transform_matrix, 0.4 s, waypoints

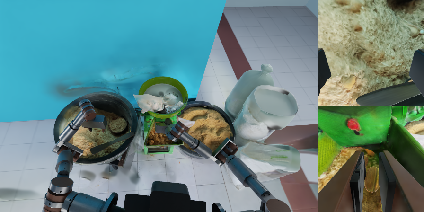R 527 21 647, 66 13 -74, 5 -99 -13, 12. L 461 452 622, 0 1 -100, 2 -100 -1, 72. Camera -90 40 1741, 57 3 -82, 9 -100 3
right matrix: 0.750 0.049 0.659 0.527 -0.048 -0.991 0.128 0.021 0.659 -0.127 -0.741 0.647; gripper: 0.012
left matrix: 1.000 0.017 -0.002 0.461 0.017 -1.000 0.005 0.452 -0.002 -0.005 -1.000 0.622; gripper: 0.072

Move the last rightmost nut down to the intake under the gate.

right matrix: 0.712 -0.065 0.699 0.546 -0.142 -0.989 0.052 0.045 0.688 -0.136 -0.713 0.626; gripper: 0.007
